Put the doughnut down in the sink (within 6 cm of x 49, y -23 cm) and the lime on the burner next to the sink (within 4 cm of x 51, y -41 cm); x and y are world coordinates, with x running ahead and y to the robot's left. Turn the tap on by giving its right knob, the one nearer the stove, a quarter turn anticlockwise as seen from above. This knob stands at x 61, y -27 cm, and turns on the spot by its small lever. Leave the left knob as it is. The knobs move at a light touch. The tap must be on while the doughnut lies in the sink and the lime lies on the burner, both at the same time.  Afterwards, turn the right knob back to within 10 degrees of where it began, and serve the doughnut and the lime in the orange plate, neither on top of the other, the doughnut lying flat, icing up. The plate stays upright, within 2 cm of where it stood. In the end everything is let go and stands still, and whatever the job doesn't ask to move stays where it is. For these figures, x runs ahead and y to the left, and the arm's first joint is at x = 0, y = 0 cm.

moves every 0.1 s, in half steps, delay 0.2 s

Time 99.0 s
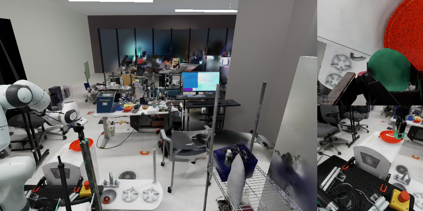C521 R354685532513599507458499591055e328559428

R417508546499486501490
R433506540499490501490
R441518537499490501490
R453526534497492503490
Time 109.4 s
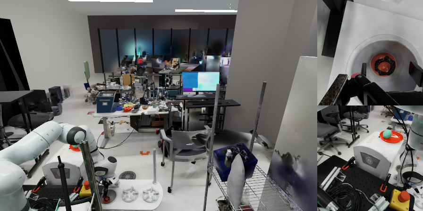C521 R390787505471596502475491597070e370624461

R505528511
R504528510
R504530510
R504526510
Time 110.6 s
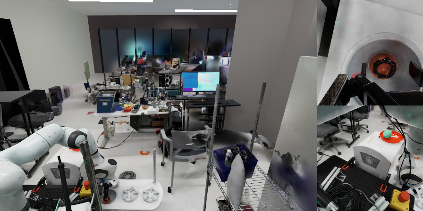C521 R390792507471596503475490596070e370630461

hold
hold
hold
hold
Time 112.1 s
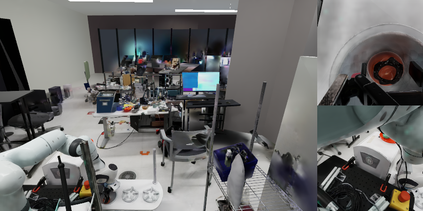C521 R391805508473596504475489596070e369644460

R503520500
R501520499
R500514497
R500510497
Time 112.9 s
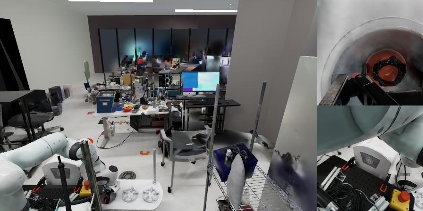C521 R391808509473596505475488596070e369648459

R499502496
R499502496
R499502496
R497502497
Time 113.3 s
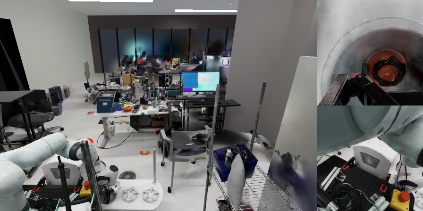C521 R391808509472596504475489596070e369648459

hold
hold
R499502499500500500460
R499502499500500500460
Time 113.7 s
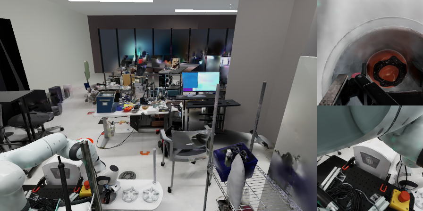C521 R391808509472596503475490596070e369648459

R499502499499500499460
R499502499499500499460
R499502499499500499460
R499502499500500500460
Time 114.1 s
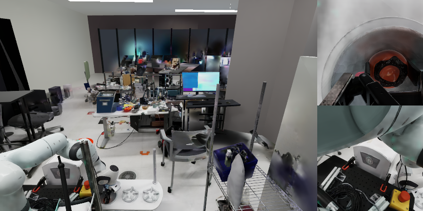C521 R391808509472596503475490596061e369648459

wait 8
R500472494
R499442490
R500398483
R502354479
R503318477
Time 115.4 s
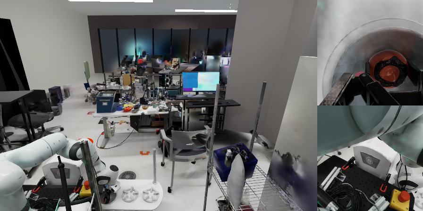C521 R391807509471596503475490596061e369646460

R500346477
R498340469
R494338465
R492324463
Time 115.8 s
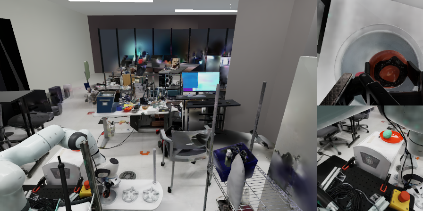C521 R393791510472596503476490597061e370630461

R491356467
R488348470
R486340469
R489326469501490496490
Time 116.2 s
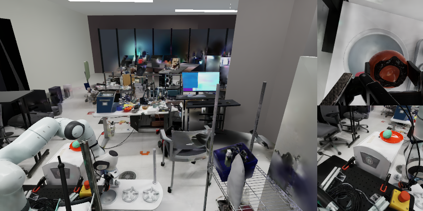C521 R394773509473596503477490597061e369613459

R488358470501490496490
R485352470500486492490
R485346467499484487490
R489330466499480484490
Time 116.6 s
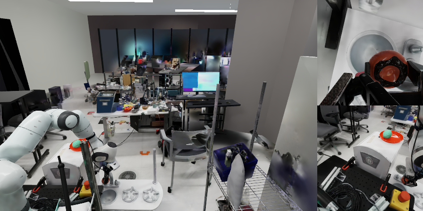C521 R395755509475597504473490596061e365597456

R486362469500486489490
R484356469500486489490
R485352464502484487490
R485338470500480483490
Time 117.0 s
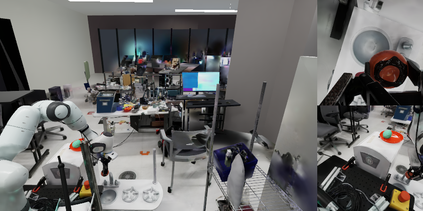C521 R395734509483599501464493593061e356582450

R478324474502478482490
R474364475503484489490
R458370485504482487490
R453372495503478486490
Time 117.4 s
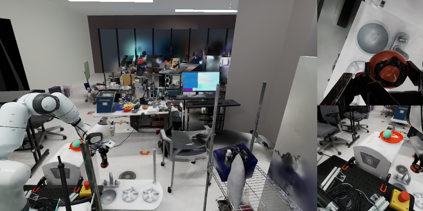C521 R397716510493600500455497589061e349571442

R435374518502482487490
R414376541503486492490
R410404545503492497490
R418430548
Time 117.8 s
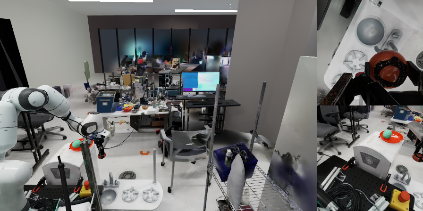C521 R389697516503600501447501585061e342562433

R431450547
R456468532
R455478537
R450486546
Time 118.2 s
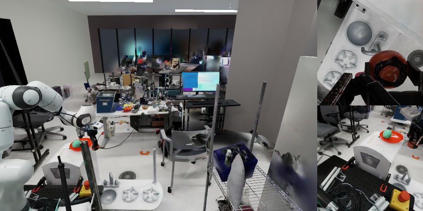C521 R378690523503600502446500584061e339560430

R441488557
R450492546
R448494550
R445492553
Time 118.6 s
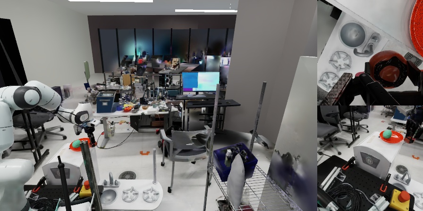C521 R370688532503600502446500584061e336562433

R439490561
R451490550
R449498551
R447504554
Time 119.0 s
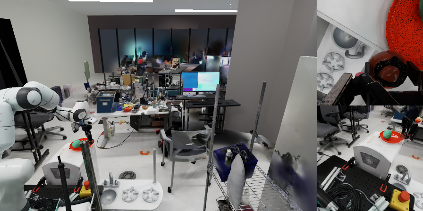C521 R361687540504600502446500584061e333565437

R439508561
R451506550
R460520542
R470530532
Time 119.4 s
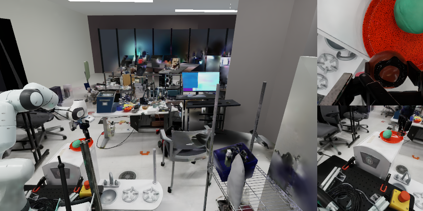C521 R355688546505600502446501584061e331568441

R475534526498500507490
R477532525500500506490
R478524524501500507490
R480516519501498507490
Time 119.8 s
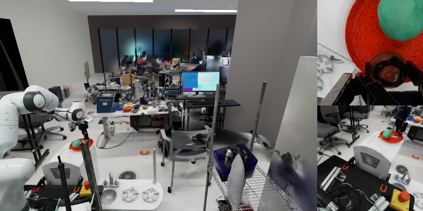C521 R351694551505600501446502584061e329573446

R484510515504498507490
R488508511504500507490
R491508508504500507490
R493510510504500507490
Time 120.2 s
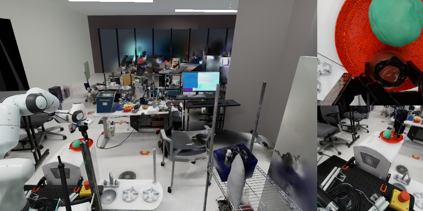C521 R349698553505600500445503584061e328576449

R493512510504500507490
R494508511504498507490
R494502511506498506490
R493500510506498506490
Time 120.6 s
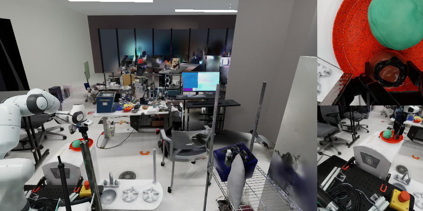C521 R349700553505600499446504584061e328577450

R494500508506498506490
R494500508506498506490
R494500508504498507490
R494500506504500507490
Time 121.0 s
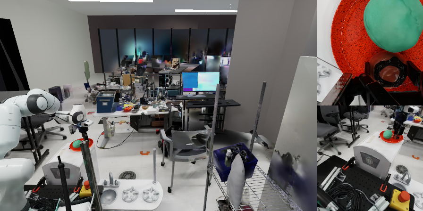C521 R349700553505600500446503584061e328578450

R497498503503498506490
hold
hold
R499498496
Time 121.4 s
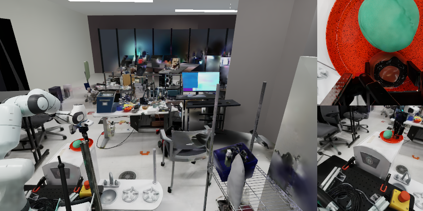C521 R348701554503600501446501584061e329578450

R499498496
R499498496
R499498496500500500518
R499498496500500500518
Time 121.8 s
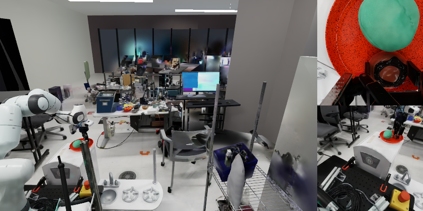C521 R348701555503600501445500584061e329578451

R500498494500500500518
R500498494500500500512
R501496496
R501496496
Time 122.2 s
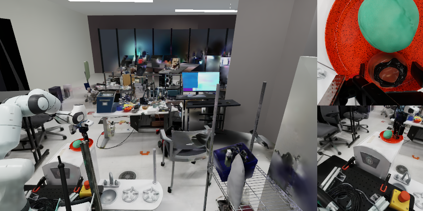C521 R348701554502600502445500583076e329578450

R501494496
R501494496
R500494497
R501496499
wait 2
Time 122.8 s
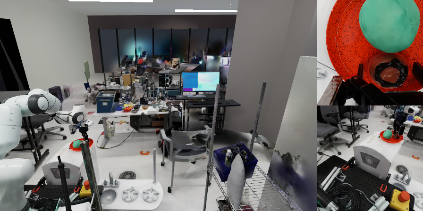C521 R348701554502600502445500584078e329577450

R501472499
R500444497
R499408496500500500510
R499384490497500500510
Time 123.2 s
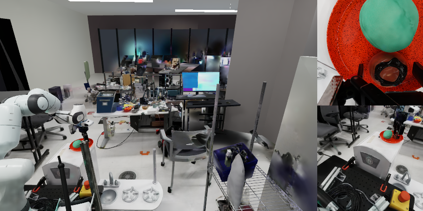C521 R348699555502600502445499584078e329576449

R502374487496500499508
R503374486494500497500
R504396487494500494500
R503416492493500493500
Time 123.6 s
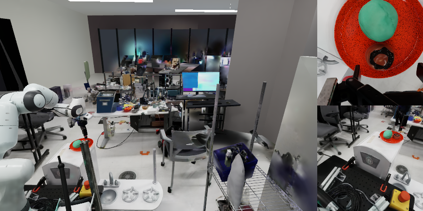C521 R347683555500600504445496583088e330571444

R504452496493502493500
R506478500495502491500
R508494503495504491500
R508500503495504491500
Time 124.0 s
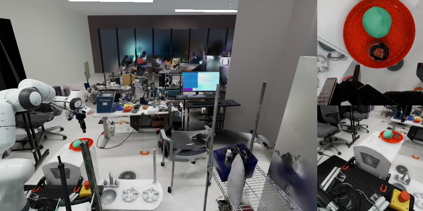C521 R346671553498600504444496583088e331566438

R508500503495504491500
R508500503495504491500
R506500506496504493500
R504502507496502496500
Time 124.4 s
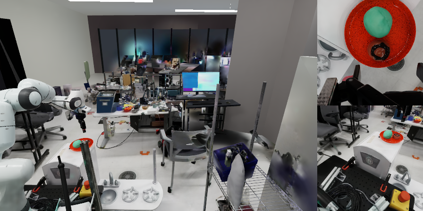C521 R347670553500600503444497583088e331566438

R503504509
R504504507
R503502506
hold
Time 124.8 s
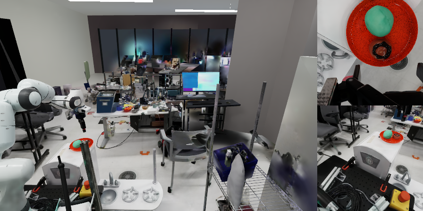C521 R347670553502600501445500583088e330566439

hold
hold
hold
hold
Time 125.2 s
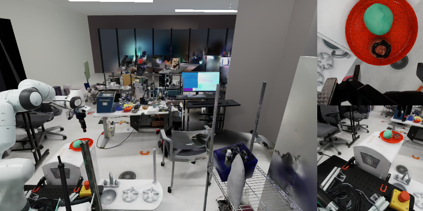C521 R347670554502600501445500584088e330567440

hold
hold
hold
hold
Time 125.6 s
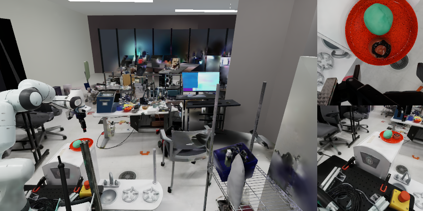C521 R347670554502600501445500584088e330567440

hold
hold
hold
hold
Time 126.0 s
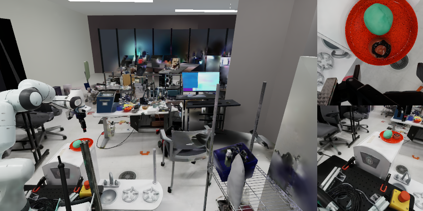C521 R347670554502600501445500584088e330567440

hold
hold
hold
hold
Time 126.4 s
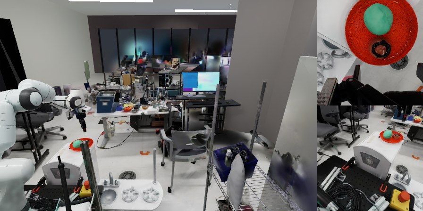C521 R347670554502600501445500584088e330567440

hold
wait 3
R500502497
done
